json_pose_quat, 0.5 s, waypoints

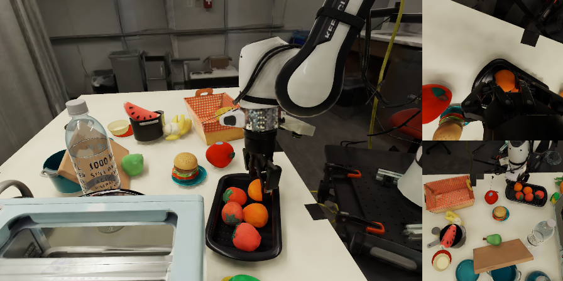R 404 96 31, -9 14 -99, -54 82 16, 49. Camera 398 568 439, 23 -84 -50, -97 -25 -2
{"arm": {"position": [0.404, 0.096, 0.031], "rotation": [0.022, 0.285, -0.955, -0.080], "gripper": 0.049}}

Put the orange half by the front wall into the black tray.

{"arm": {"position": [0.406, 0.097, 0.023], "rotation": [0.012, 0.289, -0.954, -0.074], "gripper": 0.009}}
